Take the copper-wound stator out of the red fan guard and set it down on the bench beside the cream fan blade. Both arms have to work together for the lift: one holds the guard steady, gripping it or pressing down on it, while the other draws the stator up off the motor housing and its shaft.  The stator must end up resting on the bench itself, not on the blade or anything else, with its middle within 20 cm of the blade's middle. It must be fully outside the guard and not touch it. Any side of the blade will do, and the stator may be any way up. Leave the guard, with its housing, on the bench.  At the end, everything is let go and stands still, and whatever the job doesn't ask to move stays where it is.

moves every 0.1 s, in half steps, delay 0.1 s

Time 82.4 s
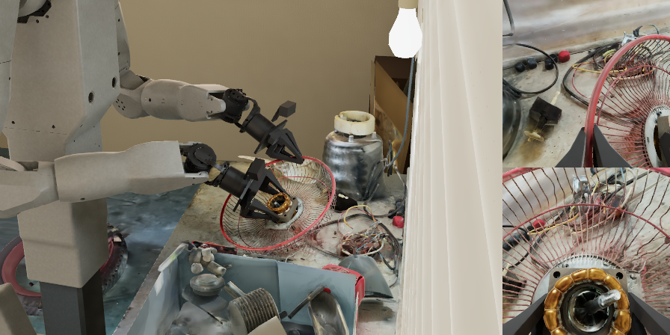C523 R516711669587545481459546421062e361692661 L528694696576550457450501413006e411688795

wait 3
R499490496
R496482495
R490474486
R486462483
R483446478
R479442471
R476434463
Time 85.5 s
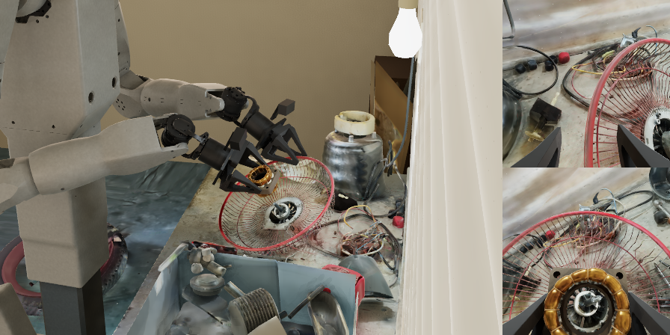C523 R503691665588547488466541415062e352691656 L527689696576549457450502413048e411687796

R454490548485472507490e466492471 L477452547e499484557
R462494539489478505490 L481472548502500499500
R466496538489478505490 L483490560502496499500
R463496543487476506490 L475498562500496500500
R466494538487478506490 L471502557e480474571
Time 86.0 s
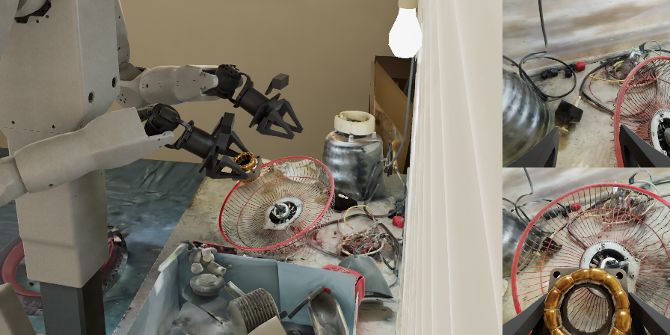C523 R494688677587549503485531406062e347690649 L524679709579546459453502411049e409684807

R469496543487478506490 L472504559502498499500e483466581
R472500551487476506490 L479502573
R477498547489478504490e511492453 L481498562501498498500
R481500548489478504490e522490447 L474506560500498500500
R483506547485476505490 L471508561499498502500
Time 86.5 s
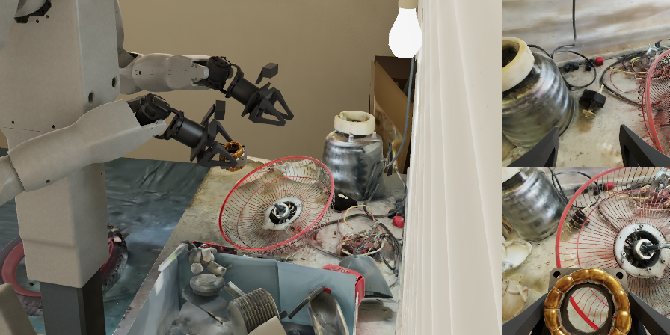C523 R487687692583554517505524403062e348688641 L520678724581544462457503410049e402677822

R487506540485480505490 L471510557501498502500e467462562
R489508547487480504490 L477508561e470458566
R489510560487478504490e547492463 L476506566502498499500
R491512559489478504490e554490456 L479500561
R497520551487478504490 L472510552501498502500
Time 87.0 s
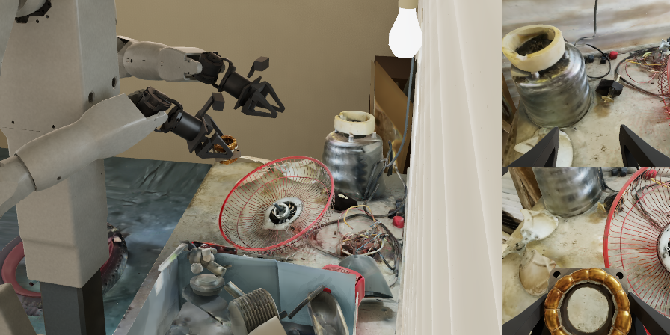C523 R482689709575559530526516405062e356687633 L516677740584543465460503408049e394669834

R504528541484480503490 L473510548499498502500
R502528541486482502490e560488469 L476508545
R499540544489480504490e563484460 L481508541
R504552534489480504490 L481508535501500502500
R515562514486484502490 L483506534
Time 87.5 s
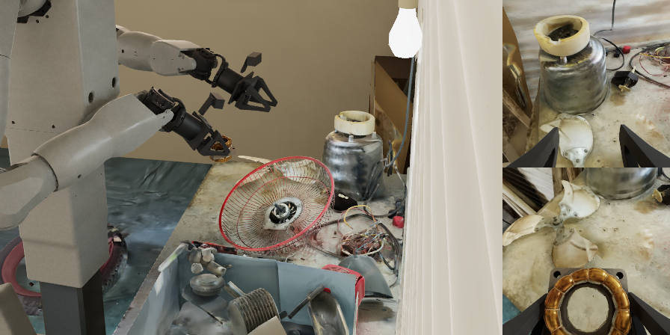C523 R480698721566564539544508411062e369684625 L511678751584542467462503408049e385662842

R517568501487490500490e546480465 L484506528498500501500
R512570498492490500490e543478462 L484506524
R514566490492492502490 L486506521501500502500
R517550480492498500490 L490506516
R516538485493500498490 L493502512
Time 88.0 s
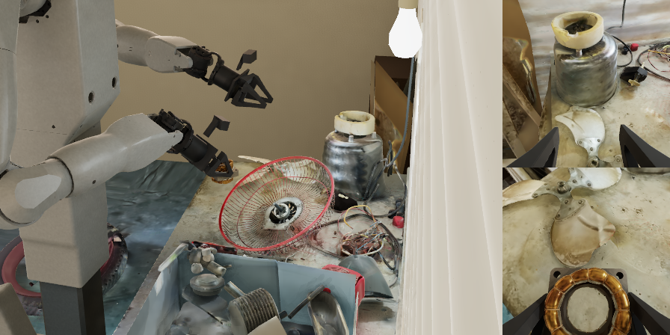C523 R483713721562568539552503414062e377681619 L509678758585542468463503407049e380658845

R508534498e523488485 L493502511498500501500
R505532496498498501490e524488484 L493502511
R510526491 L492504507
R516520483495502497490 L494504506
R512516486 L495504504
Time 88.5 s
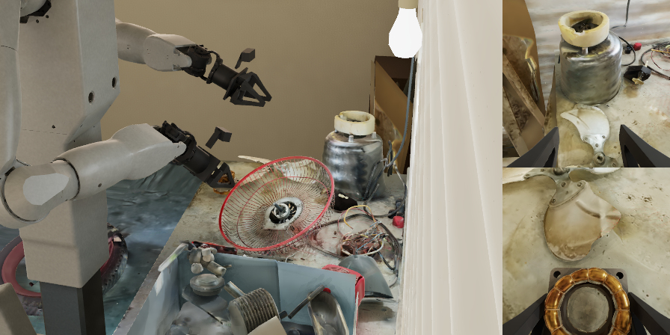C523 R483719722561568541554503416062e381679617 L508678760585541468464503407049e378656847

R506516492496500499490 L495504504
R503516495e516492491 L495502504
R506518494e518492490 L495502506
R512514490498502501490 L495502504
R513508488 L494502502
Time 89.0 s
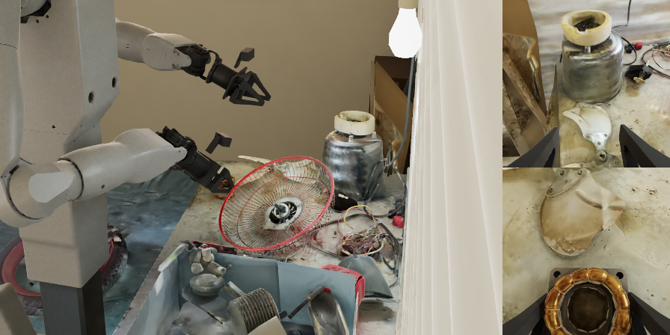C523 R483722723560568542556502417062e383678616 L508678762585542468464502407049e377655847

R507508489 L496502499e494504495
R501508491 L497502497e494506494
R501508491
R502508493
R500508494
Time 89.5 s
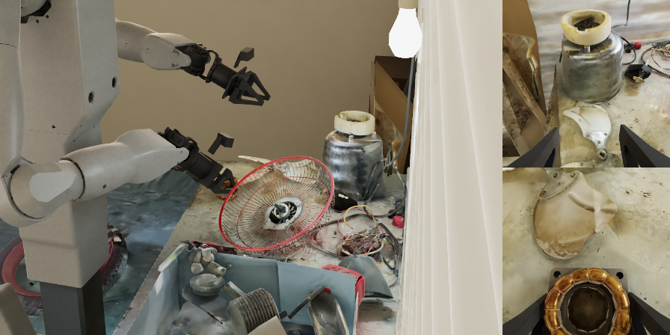C523 R484722722560568542555502417062e383678615 L508678762585542467463502407049e376655847

R499506496
R499504498
hold
hold
R499500498500500500521
R499500498500500500521
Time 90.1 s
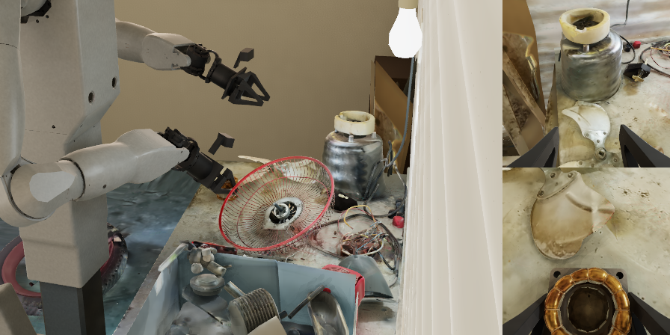C523 R484722722560568541555502417062e384678615 L507678762584542467463502407049e376655847

R500500500500500500519
hold
hold
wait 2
R495482497
R490462495
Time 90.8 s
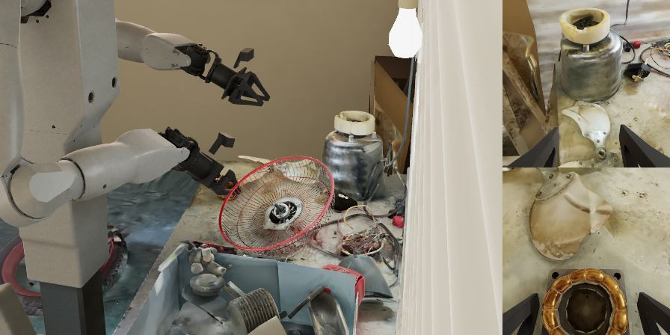C523 R484722722561568541555501416080e383677615 L507678762584542467463502407049e376655847

R484432490
R481414485
R483422486e509478468
R484438490e515476468
R489472493
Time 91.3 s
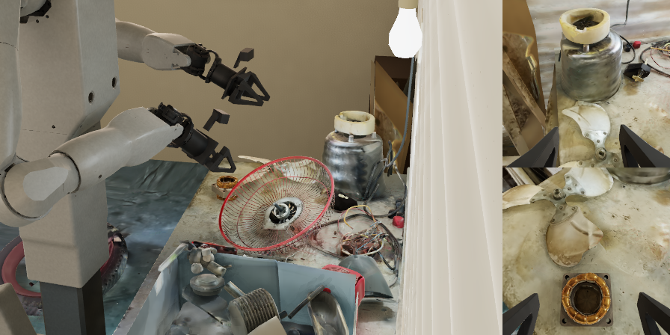C523 R479705721560568542555503417080e383675611 L507678762585542467463502407049e376655847

R503488491
R503500495
hold
hold
hold
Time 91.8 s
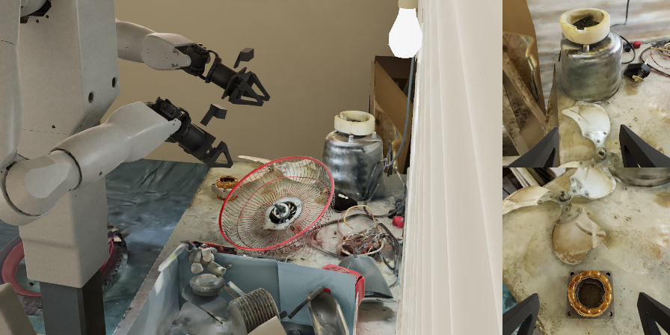C523 R480703720560568542555502416080e384674609 L507678762585542467463502407049e376655847

hold
hold
hold
hold
hold
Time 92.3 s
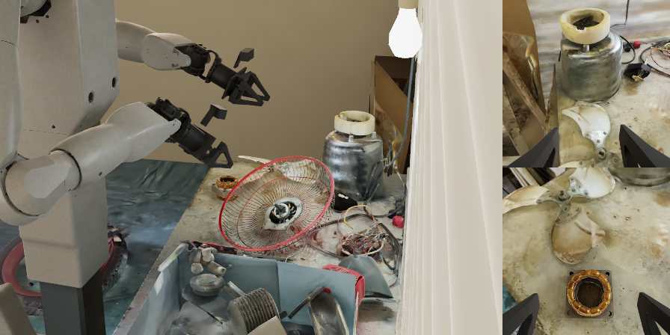C523 R480703720561568542555502416080e384674609 L507678762585542467463502407049e376655847

hold
hold
hold
hold
hold
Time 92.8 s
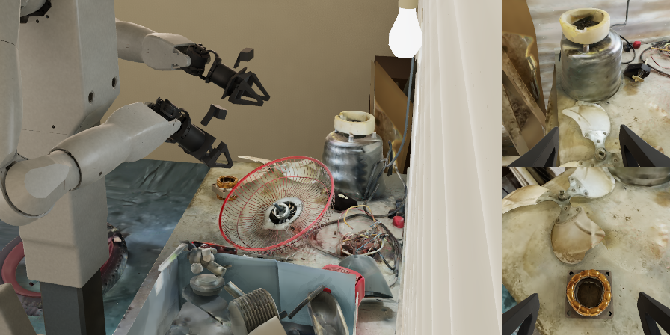C523 R480703720561568542555502416080e384674609 L507678762585542467463502407049e376655847

done
